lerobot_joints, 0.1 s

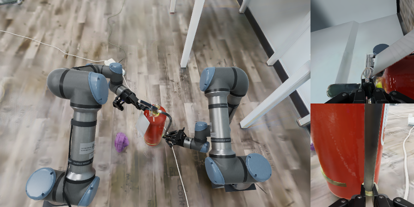R joints 89 -22 130 298 38 140, 318 -113 71, 44 78 -45, 87 -49 0, 14. L joints -102 -143 -79 -164 42 -60, 348 35 461, -74 -60 29, -11 -32 -94, 10. Camera -105 41 1279, 50 -8 -86, -8 -100 4
{"right_j1.pos": 88.6, "right_j2.pos": -21.8, "right_j3.pos": 130.3, "right_j4.pos": 298.5, "right_j5.pos": 37.5, "right_j6.pos": 139.6, "right_grip.pos": 16, "left_j1.pos": -101.9, "left_j2.pos": -142.6, "left_j3.pos": -79.0, "left_j4.pos": -164.3, "left_j5.pos": 41.6, "left_j6.pos": -60.4, "left_grip.pos": 11}

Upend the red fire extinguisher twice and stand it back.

{"right_j1.pos": 89.3, "right_j2.pos": -20.7, "right_j3.pos": 130.2, "right_j4.pos": 296.6, "right_j5.pos": 38.8, "right_j6.pos": 141.1, "right_grip.pos": 0, "left_j1.pos": -101.9, "left_j2.pos": -143.3, "left_j3.pos": -78.6, "left_j4.pos": -163.8, "left_j5.pos": 42.4, "left_j6.pos": -61.1, "left_grip.pos": 0}
